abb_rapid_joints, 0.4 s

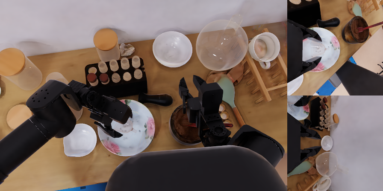R joints 27 -20 18 -145 -24 45 -33, 374 -145 190, 87 4 -50, 6 -100 1, 29. L joints -31 44 -62 -103 -14 8 -72, 295 75 52, -27 -41 -87, -82 58 -1, 63. Camera 124 32 916, 30 -4 -95, -14 -99 0
T_ROB_R: MoveAbsJ [26.6,-20.4,18.4,-144.9,-24.1,45.3,-33.3], vmax, fine, tool0;
T_ROB_R: g_MoveTo 28.8;
T_ROB_L: MoveAbsJ [-31.5,44.2,-61.5,-102.7,-14.0,8.4,-72.2], vmax, fine, tool0;
T_ROB_L: g_MoveTo 62.9;

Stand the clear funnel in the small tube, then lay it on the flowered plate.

T_ROB_R: MoveAbsJ [25.9,-20.1,18.9,-144.4,-24.1,45.4,-33.6], vmax, fine, tool0;
T_ROB_R: g_MoveTo 28.3;
T_ROB_L: MoveAbsJ [-31.5,43.1,-62.2,-100.5,-14.5,7.7,-72.0], vmax, fine, tool0;
T_ROB_L: g_MoveTo 40.4;
